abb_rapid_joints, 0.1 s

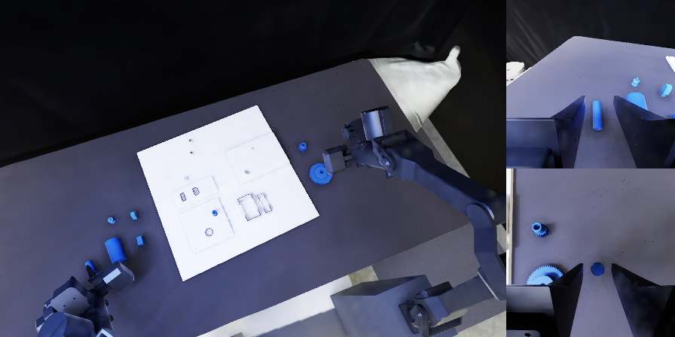R joints -2 102 63 -21 0 0, 422 -268 53, 50 -2 -87, -4 -100 0, 35. L joints 36 90 27 35 15 8, 345 443 75, 85 29 -45, 32 -95 0, 34. Camera 172 98 799, 36 -13 -92, -35 -94 0
T_ROB_R: MoveAbsJ [-2.2,102.0,63.1,-21.1,0.0,0.1], vmax, fine, tool0;
T_ROB_R: g_MoveTo 34.9;
T_ROB_L: MoveAbsJ [35.9,90.0,27.1,35.3,15.1,7.9], vmax, fine, tool0;
T_ROB_L: g_MoveTo 34.3;

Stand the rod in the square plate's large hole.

T_ROB_R: MoveAbsJ [-2.1,102.6,62.4,-19.9,0.2,0.3], vmax, fine, tool0;
T_ROB_R: g_MoveTo 34.8;
T_ROB_L: g_MoveTo 34.4;
